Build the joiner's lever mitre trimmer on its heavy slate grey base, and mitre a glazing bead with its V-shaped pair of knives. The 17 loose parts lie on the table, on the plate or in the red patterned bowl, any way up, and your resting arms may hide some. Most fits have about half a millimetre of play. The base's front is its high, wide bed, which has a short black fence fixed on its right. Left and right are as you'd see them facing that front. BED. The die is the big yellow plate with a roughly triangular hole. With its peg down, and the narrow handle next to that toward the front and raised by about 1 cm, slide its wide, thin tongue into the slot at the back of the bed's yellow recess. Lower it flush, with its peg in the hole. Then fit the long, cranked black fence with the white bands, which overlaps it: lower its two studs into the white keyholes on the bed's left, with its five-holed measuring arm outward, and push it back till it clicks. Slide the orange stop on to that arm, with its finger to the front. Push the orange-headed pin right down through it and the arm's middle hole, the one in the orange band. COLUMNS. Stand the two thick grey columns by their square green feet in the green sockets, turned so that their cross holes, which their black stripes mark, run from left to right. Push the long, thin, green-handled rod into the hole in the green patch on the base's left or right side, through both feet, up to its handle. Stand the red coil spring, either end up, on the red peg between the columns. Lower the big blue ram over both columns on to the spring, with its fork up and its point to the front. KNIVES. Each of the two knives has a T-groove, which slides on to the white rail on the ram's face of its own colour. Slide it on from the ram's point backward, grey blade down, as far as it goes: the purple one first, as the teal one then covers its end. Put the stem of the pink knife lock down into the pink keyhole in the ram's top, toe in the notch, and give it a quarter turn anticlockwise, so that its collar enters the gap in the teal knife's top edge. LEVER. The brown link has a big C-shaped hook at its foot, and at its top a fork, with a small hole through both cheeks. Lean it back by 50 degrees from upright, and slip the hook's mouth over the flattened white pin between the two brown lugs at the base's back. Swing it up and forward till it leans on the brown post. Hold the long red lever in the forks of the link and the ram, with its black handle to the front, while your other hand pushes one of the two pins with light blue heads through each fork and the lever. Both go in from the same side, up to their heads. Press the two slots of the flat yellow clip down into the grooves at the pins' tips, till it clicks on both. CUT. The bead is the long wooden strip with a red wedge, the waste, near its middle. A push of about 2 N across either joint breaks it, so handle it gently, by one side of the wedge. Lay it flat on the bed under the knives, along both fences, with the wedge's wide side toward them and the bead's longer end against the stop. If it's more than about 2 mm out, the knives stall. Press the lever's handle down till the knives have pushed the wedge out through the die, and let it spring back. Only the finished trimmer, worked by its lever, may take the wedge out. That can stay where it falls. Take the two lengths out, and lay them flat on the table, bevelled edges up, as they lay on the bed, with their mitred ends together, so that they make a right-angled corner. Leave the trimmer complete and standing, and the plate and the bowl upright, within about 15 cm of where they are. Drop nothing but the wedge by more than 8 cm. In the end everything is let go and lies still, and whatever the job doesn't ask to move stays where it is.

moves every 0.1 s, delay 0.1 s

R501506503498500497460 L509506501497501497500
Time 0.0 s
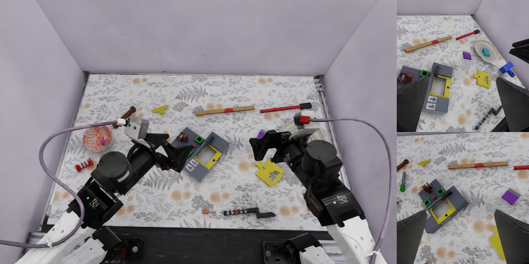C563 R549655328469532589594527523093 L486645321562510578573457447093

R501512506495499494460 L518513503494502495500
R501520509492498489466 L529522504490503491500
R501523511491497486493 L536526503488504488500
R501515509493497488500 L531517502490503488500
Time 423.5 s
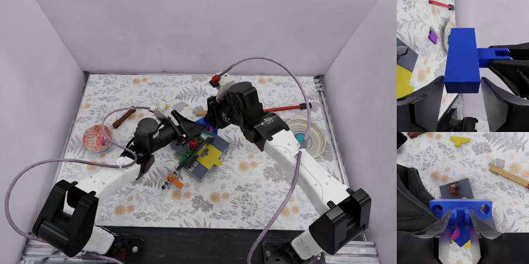C563 R507666352442555560578519559021 L502676345578519559528404495051

R500497501 L474488481504501500500
R500497501 L473493481506501503500
R499497501 L473497484509501507500
R494501499500498497490 L469502486513500511500
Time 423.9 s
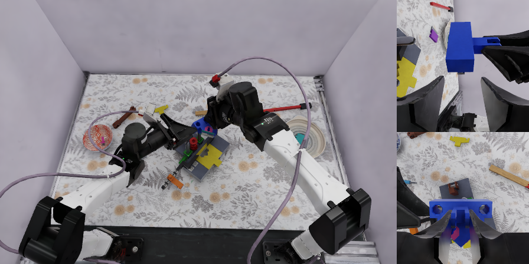C563 R507666352442555560578519559021 L494673341577518562528404493051

R489506498500495493490 L465505486517499515500
R483511496499491489490 L463509485519498517500
R478523493497488484490 L464509485520498519500
R479533489495487482490 L468509487518499518500
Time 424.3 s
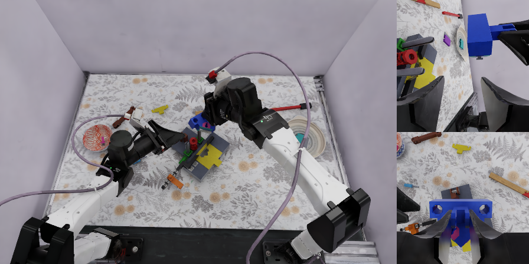C563 R503661353440553560576515563021 L483674337572518567538409483051

R482536487494488481490 L472509489516500517500
R488533487495489482490 L477509491514500515500
R490528488496490484490 L481510491512501514500
R493526489496491486490 L485509492510501512500
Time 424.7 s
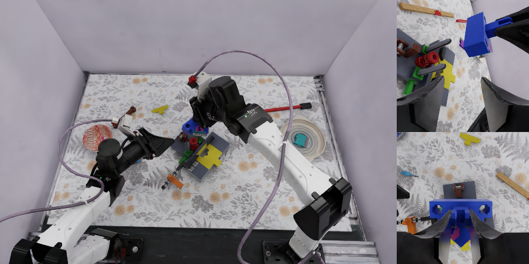C563 R496665352441561553570507571021 L475676335568517572551419472051

R494526489496492487490 L487507493509501510500
R495527490496493488490 L489505494507501509500
R496527490496494488490 L490505494506501508500
R498528491496495490490 L493503496505501506500
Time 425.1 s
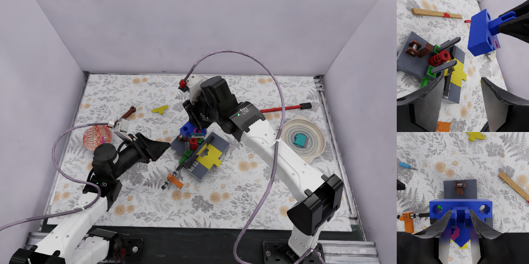C563 R494667350442565549566502575021 L471678333565518574557425467051

R500528493496496492490 L496503496504502504500
R502526494496497493490 L498503497502502503500
R502528494496498494490 L499501498502502502500
R502531494496498494490 L499501498
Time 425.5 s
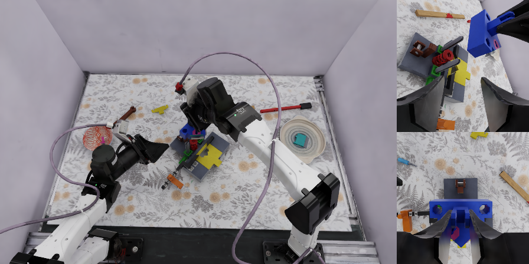C563 R493668350443567548564500577021 L470679333565518574559427465051

R502531494496498494490 L499500498
R502530495496498494490 L499500498
R501527496497498495490 L499500499
R500525496498498496490
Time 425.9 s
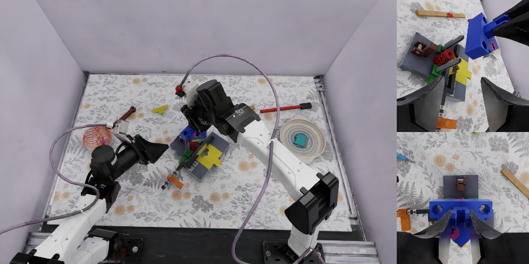C563 R493671349444568547564500577021 L470679333566518573560428464051

R500525496497498496490
R501522495497499496490
R500518496498498496490
R501519496498498496490
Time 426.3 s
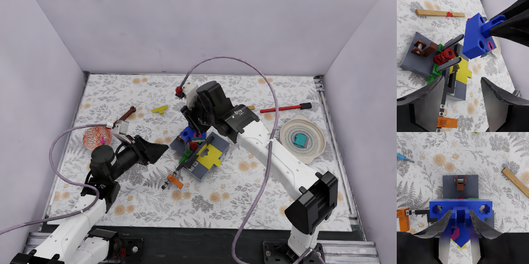C563 R493673349444568547564500577021 L469679332566518573560429463051

R501519495497498496490
R501518495497499496490
R500513496498499497490
R500509497
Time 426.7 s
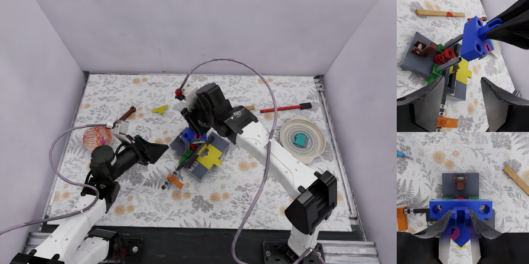C563 R493675349444570546563500577021 L469679332566518573560429463051

R500508499
R501505500
R501503501
hold
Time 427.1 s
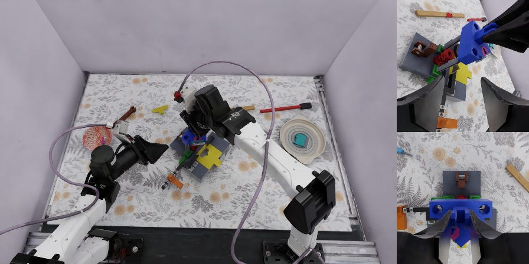C563 R493677348445571544563499578021 L469679332566517573560429463051

hold
hold
R501500500
R500501500499500499490
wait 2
R500500500
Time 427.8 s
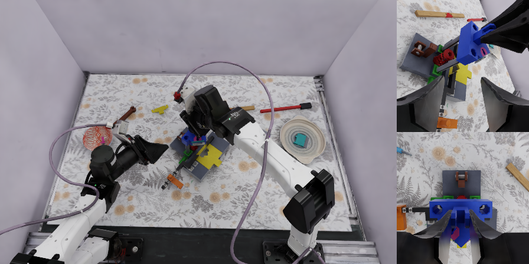C563 R493678348446571544563500578021 L469679333566517573560429463051

R500498499
R500498499
hold
R500499500
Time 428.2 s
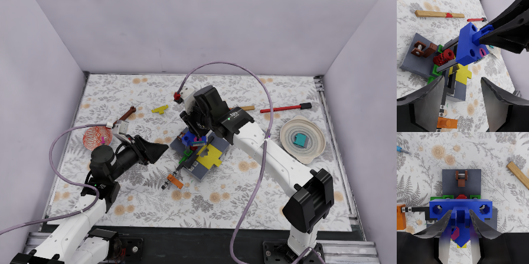C563 R493679348446572544563500578021 L469679333566517573560429463051

hold
R499500500
R499501500
hold
R499502500
R499503500
R499503500
R499504500
R499505500
R499505500
R499505500
R499504501
R498503501
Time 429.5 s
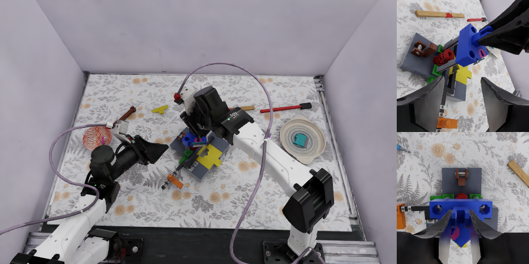C563 R493680348447573543563500578021 L469679333566517573560429463051

R498502501
R498501502
R498501502
R499501501
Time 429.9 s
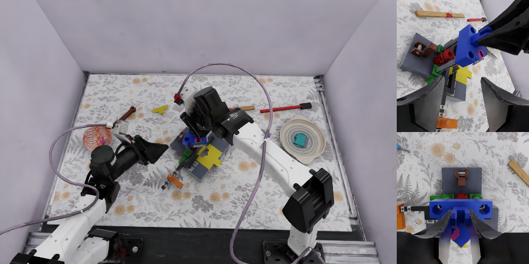C563 R493680348447573543563500578021 L469679333566517573560429463051

hold
hold
R499497500
R499497500
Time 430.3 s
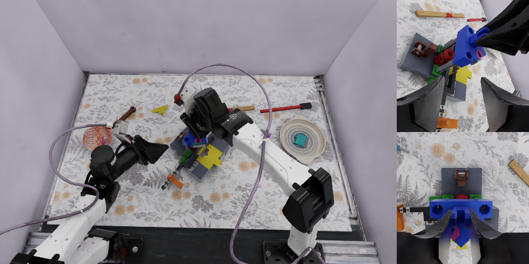C563 R493681348446572543563500578021 L469679333566517573560429463051

R500497500
R500497500
R500497500
R500497500
R500497500
R500497500
R500498500
R500498500
R500498500
R500498500
R500498500
R500498500
R500498500
R500498500
R500498500
R500500500
R500503500
R500506500
R500509500
R500511500
R500513499
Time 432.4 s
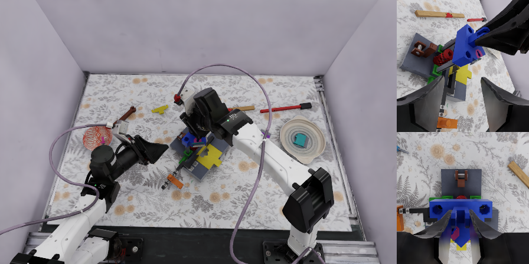C563 R493682348446572544563500578021 L469679333566517573560429463051

R500513499
R499513500
R499510500
R499510500
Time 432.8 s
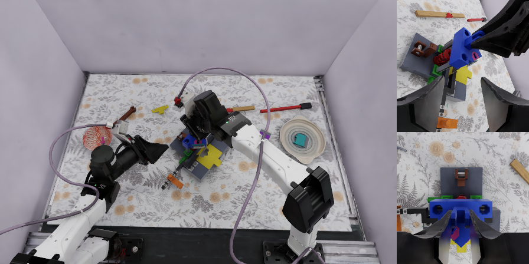C563 R493685348446572543563500578021 L469679333566517573560429463051

R499511499
R500514499
R500514499
R499513499
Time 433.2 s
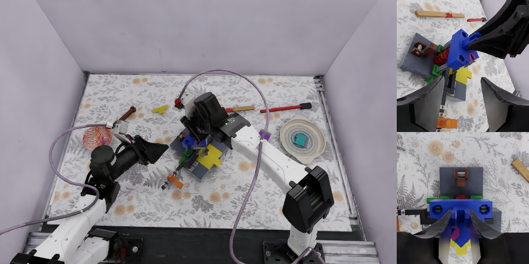C563 R493687348446572544563500578021 L469679333566517573560429463051

R499513499
R499511499
R500508499
R500506499
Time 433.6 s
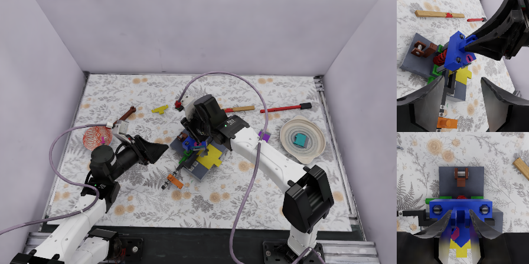C563 R493689348446572544563500578021 L469679333566517573560429463051

R500505499
R500506499
R500505499
R500505499
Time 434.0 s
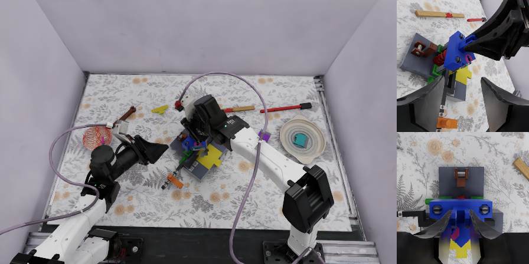C563 R493690348446572544563500578021 L469679333566517573560429463051

R500503499
hold
hold
hold
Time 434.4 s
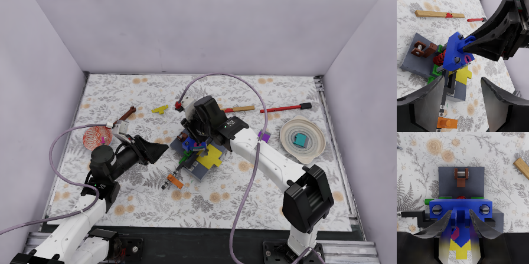C563 R493690348446572544563500578021 L469679333566517573560429463051

R500500499500500500517
R500500499500500500517
R500500499500500500516
R502501498
R504502498
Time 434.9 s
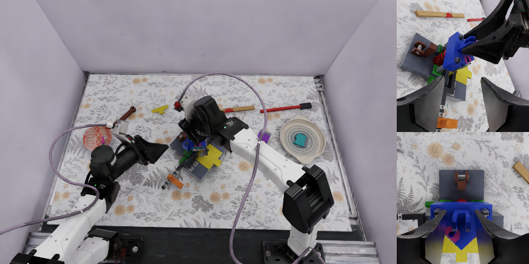C563 R492690349445570545562499578037 L469679333566517573560429463051

R504502498
R504502498
R504502498
R504502498
R504502498
R503502499
R502501500
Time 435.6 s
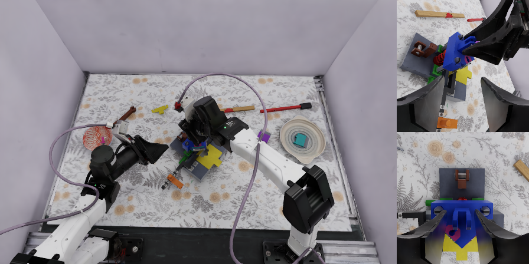C563 R492690348445571544562499578037 L469679333566517573560429463051

hold
hold
hold
hold
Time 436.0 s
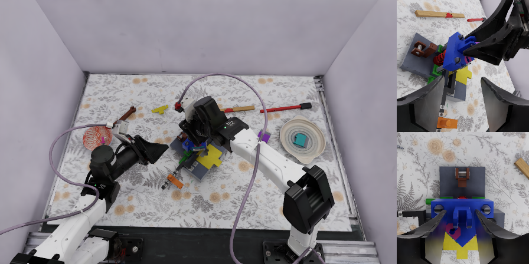C563 R493690348446572544562499578037 L469679333566517573560429463051

R504496499500501500533 L505500500502501503500
R508492499500501500533 L509501500504501507500
R511488496500501500524 L515502500508502512500
R512486493 L519502499512503516500
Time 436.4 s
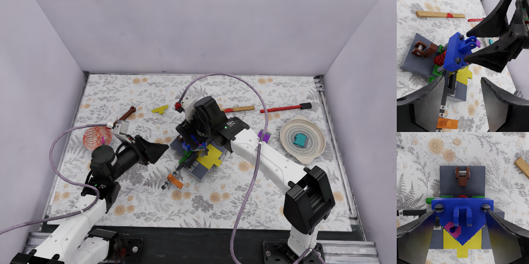C563 R493689347446572544562499578069 L470680332566518573561430462051

R514486492 L521501500515503520500
R515488492 L520501501517502523500
R514489494 L520500502519502524500
R513490496498501499500 L519498502520501525500
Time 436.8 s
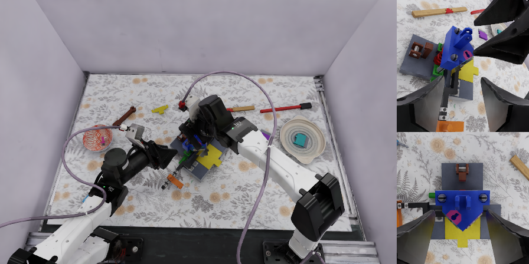C563 R496683345445571545563499578070 L478682330567520572569446452051

R512492500497503499500 L517496503521501525500
R512492503497504499500 L517494502521501524500
R511491506497506499500 L515493502521501523500
R511489509498508500500 L515492501521500522500
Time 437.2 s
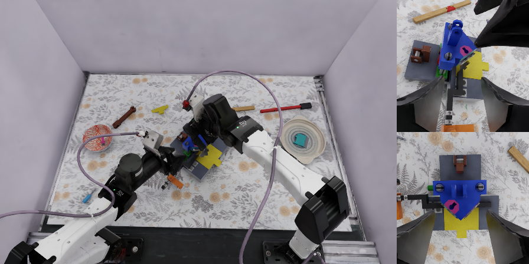C563 R500682344448573544564500576070 L484685328565523572575470441051

R512490511498510501500 L514491500521500522500
R515494512497512500500 L514489499521501521500
R518497513496514500500 L513488498521501520500
R520497514495516500500 L512487498521501519500
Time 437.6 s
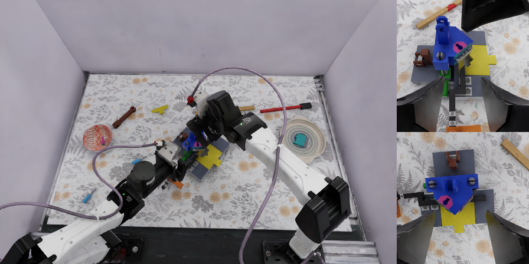C563 R504681345452575546570501572070 L489687325563526573576496435051

R522500515495518501500 L513487496521501518500
R524503515494519500500 L513488494521501518500
R527507516494521500500 L512489492521501519500
R528509516494522500500 L511491490522501520500
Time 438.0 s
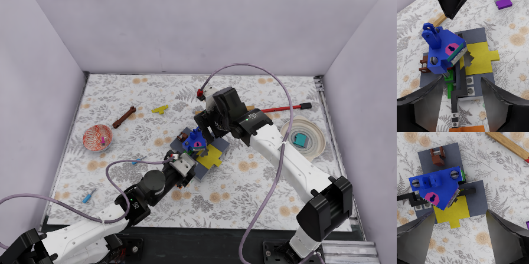C563 R511681348459577549579503561070 L493687321562525574572520433051

R532512516494525500500 L509492488522500521500
R535516516493526500500 L508495486521500521500
R539521515492528499500 L505496487519499519500
R542526513491529498500 L502496489518499517500
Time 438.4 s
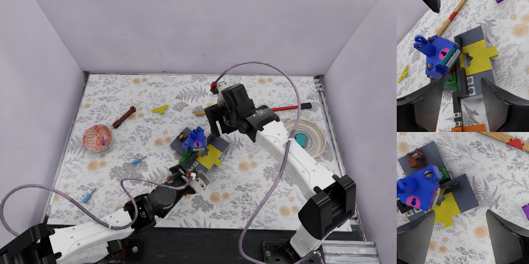C563 R520682352470579554590505543070 L498687316561523576562545436051

R544530510491530498500 L500495491516499514500
R545533509491531498500 L500494492514499512500
R546536507491531498500 L500493493512499509500
R546534508492532498500 L501493493510499508500
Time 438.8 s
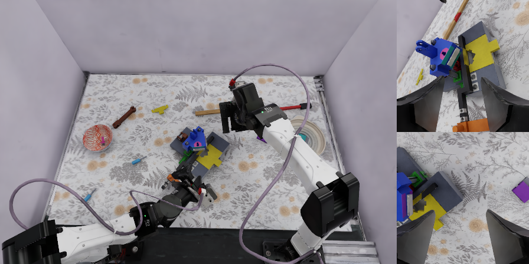C563 R533687355485582555598506518070 L498688312559521578554561442051

R546535507493532497500 L500495494508499506500
R546536505494532497500 L500496494507499505500
R546541503494531497500 L500496496505499503500
R546543502494531497500 L500496498504499502500
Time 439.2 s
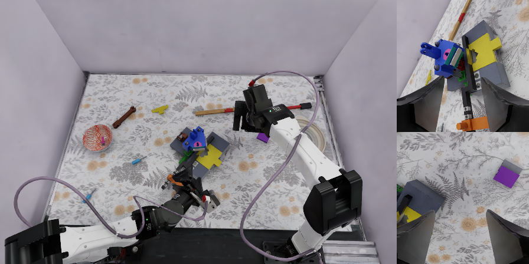C563 R546693355501585553599505490070 L498688310558520579550568446051

R541540503496528497500 L501496499503500501500
R536537505498525497500 L501496499
R524530505499518497500 L502496498
R520529505500516497500 L501497498
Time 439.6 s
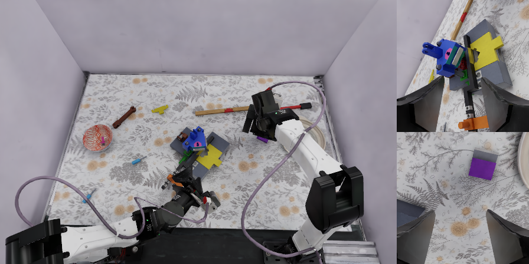C563 R557701353514587547594502467070 L498687310557519580549570448051

R518527505500514498500 L501498498
R517526505499512498500
R517526504499511498500
R515525504499510497500
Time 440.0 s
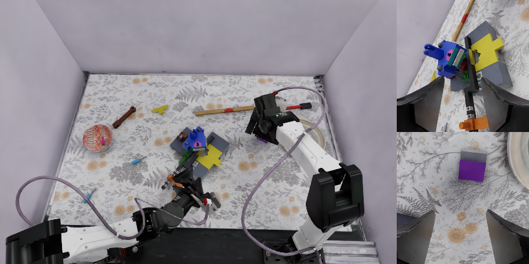C563 R561705353519587546591502458070 L498687310558518580549571449051

R512525502499509497500
R511524502498508497500
R510523503499507498500
R510524503499506498500
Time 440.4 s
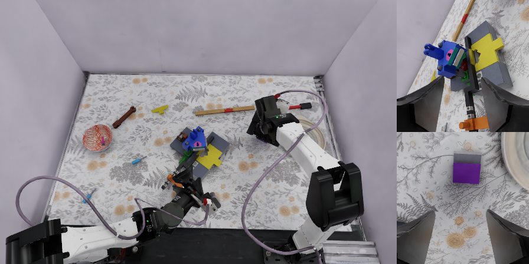C563 R563707353522587545588502453070 L498687310558518580549571449051

R510525502498506498500
R509522502498505497500
R508519503498504497500
R507517503499504497500
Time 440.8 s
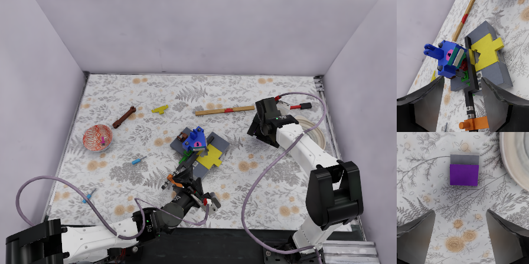C563 R564710353523587545588502452070 L498687310558518580549571449051

R507516502498504498500
R507516502498504498500
R506516501498504498500
R506514501498503498500
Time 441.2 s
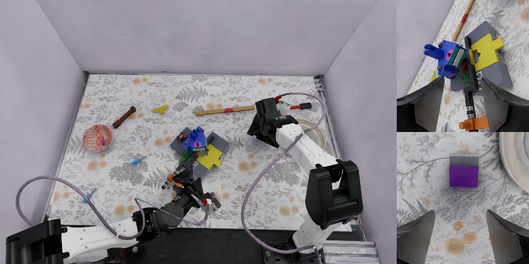C563 R564711354524586544587501451070 L498687310558518580549571449051

R504509500499502498500
R502503501
hold
hold
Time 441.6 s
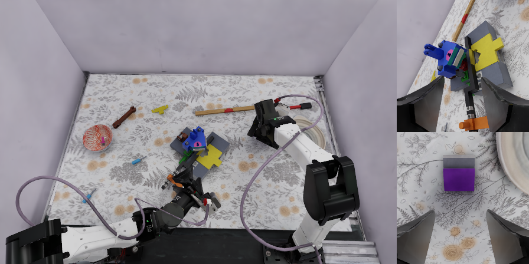C563 R566714354526587542586499449070 L498687310558518580549571449051

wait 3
R501504502
R502508504
R502512506
R503514507
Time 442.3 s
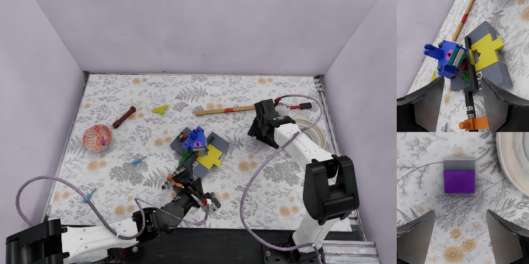C563 R566715354527586543586499448070 L498687310558518580549571449051

R503514507
R503512507
R502509506
R501508505
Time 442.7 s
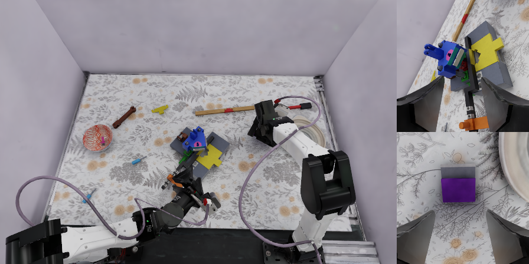C563 R567719356527586542585499447070 L498687310558518580549571449051

R501508505
R501508504
R501508504
R501507503
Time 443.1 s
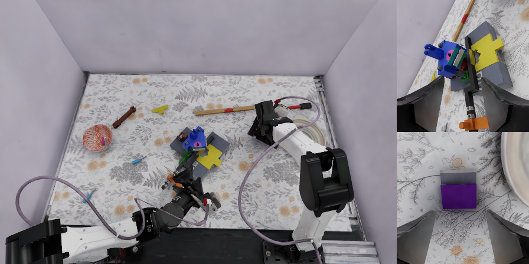C563 R568721358527586542584500446070 L498687310558518580549571449051

R500506502499497501500
R500505502499497501500
R499503501499497501500
R498502500499497501500
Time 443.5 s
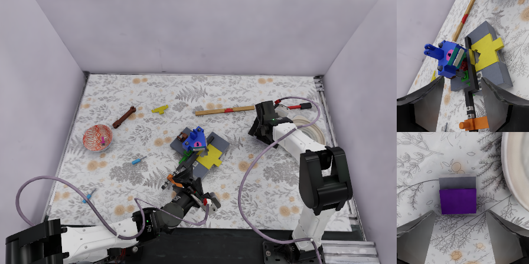C563 R569723358528586543584500446070 L498687310558518580549571449051

R497502500499496501500
R497502499499496501500
R497502499499497501500
R498502499
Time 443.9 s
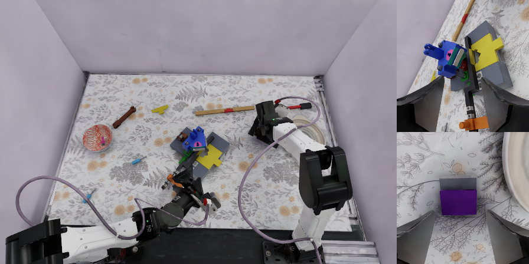C563 R569723359527586543585500447070 L498687310558518580549571449051

hold
hold
hold
hold
